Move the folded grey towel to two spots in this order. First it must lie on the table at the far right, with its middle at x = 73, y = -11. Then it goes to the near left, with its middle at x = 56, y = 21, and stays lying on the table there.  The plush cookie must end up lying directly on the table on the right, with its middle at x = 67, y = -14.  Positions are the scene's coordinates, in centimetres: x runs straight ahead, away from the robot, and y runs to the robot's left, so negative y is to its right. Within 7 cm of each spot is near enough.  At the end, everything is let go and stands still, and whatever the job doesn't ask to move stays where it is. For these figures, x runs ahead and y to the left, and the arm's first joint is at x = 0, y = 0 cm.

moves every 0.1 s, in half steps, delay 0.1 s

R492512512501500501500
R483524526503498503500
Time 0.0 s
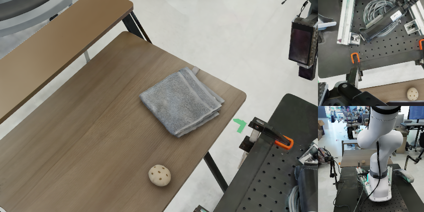C555 R562610343518596478429498429089e634520275

R463548552505498506500
R451568574508496506500
R437592597510494508500
R429610615510492508500
R423622626511492509500
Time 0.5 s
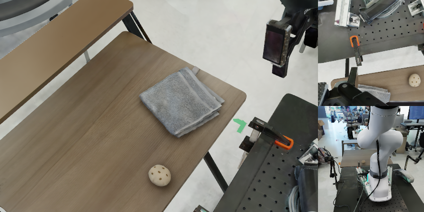C555 R554620352513598484430498429089e628518282

R420626632511492509500
R417626635512490508500
R414626634512490508500
R411628631511490506500
R411632629510492508500
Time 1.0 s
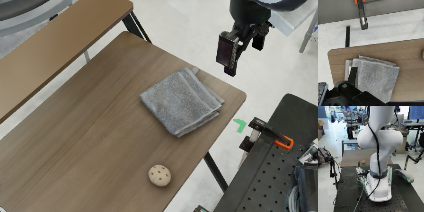C555 R540642373506600493433499426089e608517300

R409638623510492508500
R409642617508494509500
R418634603505494506500
R426626588504496504500
R440598568
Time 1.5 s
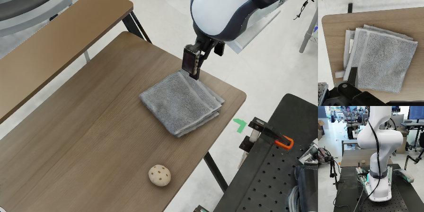C555 R526666391502600499435501424089e586525320

R449574551
R464542535
R473516524
R482502516
R487496512
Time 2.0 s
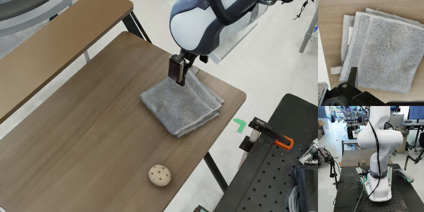C555 R520678397502600500435502424089e576534329

R490496509
R490498507
R493498507
R496500504
hold
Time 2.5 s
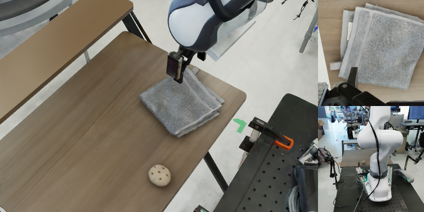C555 R519677398501600500436501423089e576534329

hold
hold
hold
hold
hold
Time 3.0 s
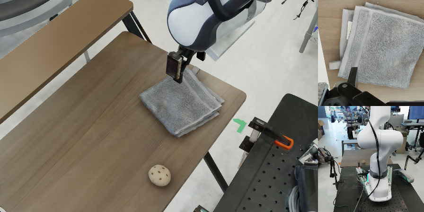C555 R519678399501600500436500423089e576535330

hold
R501520501500500500492
R503542506500500500492
R505586512500500500482
R505626517500500500488
R505646520500500500480
R502652520500500500489
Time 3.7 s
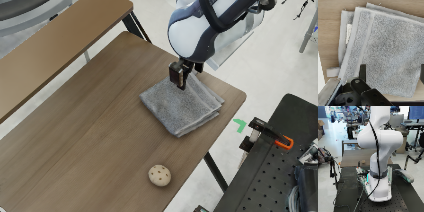C555 R520688399501600500436500423069e573540334

R498628518500500500487
R495600515
R491572514
R489554512
R490532509
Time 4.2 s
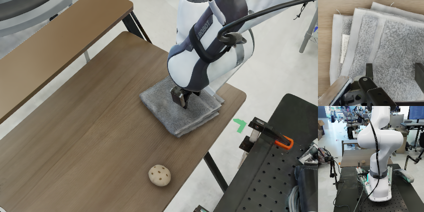C555 R521709401501600499436500423055e566554343

R494528505
R487532509501498501500
R477536516501496501500
R458534528501492501500
R441532537500490500500
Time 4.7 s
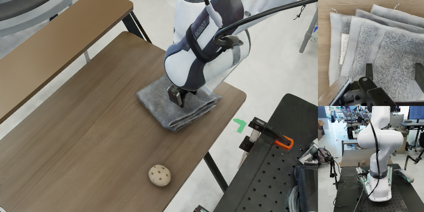C555 R518710403500600500436500423055e565556344

R425530546499486499500
R415530552500484497500
R409530558499482496500
R406530560500482494500
R406530563500482494500
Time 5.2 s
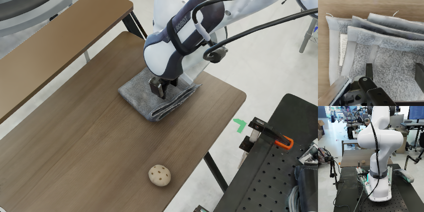C555 R505710411498600499442498418055e562564346

R406530563503482494500
R407530565503480494500
R407530565503480494500
R415530561503482494500
R422530557503484494500
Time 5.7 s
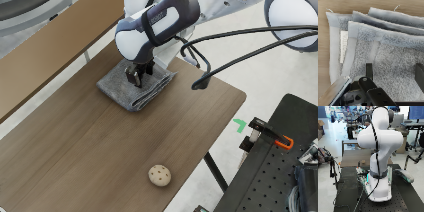C555 R488710421498600498451498413055e558578349

R440520546503488494500
R451510539505490493500
R469510525506492495500
R482510516506494495500
R492510510505494493500
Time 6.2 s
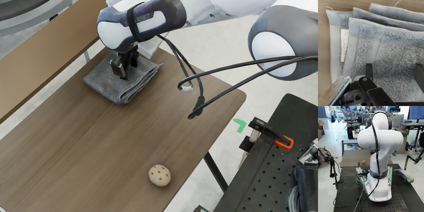C555 R478710427498600498455497411055e556592350

R498510504505496493500
R500510503505496493500
R501510501503498494500
R503510500
R503510500
